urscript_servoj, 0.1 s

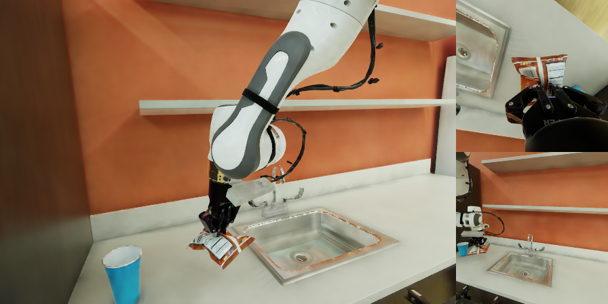R joints 14 9 15 -140 -4 158 3, 464 263 131, 15 9 -98, -45 89 1, 17. Camera -72 422 434, 93 -34 -13, -35 -94 -5
servoj([0.2482, 0.1493, 0.2559, -2.4391, -0.0704, 2.7603, 0.0537])
rq_move(203)

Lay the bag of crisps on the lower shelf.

servoj([0.1906, -0.1524, 0.2440, -2.5334, 0.0609, 2.6018, -0.0899])
rq_move(207)
